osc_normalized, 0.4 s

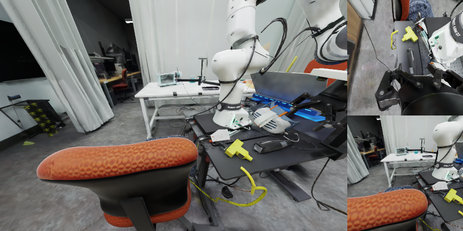R -242 -133 130, 15 43 -89, 99 -12 10, 87. Camera -469 408 364, 87 -14 -48, -19 -98 -5

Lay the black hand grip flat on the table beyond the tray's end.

[0.013, -0.073, -0.002, -0.002, -0.001, 0.090, -0.98]
